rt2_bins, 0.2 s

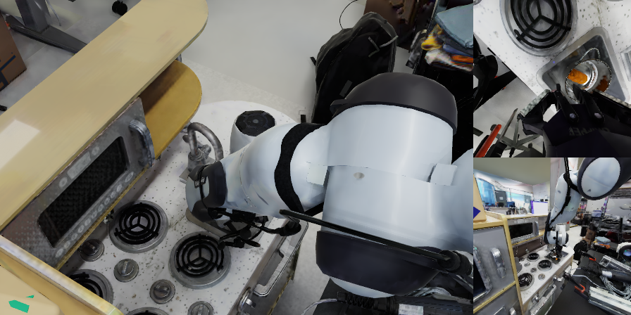R 574 -103 22, 7 -6 -100, 82 -57 9, 31. Camera 275 432 983, 33 -54 -78, -85 -52 0

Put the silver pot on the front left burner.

0 129 127 114 128 128 128 161
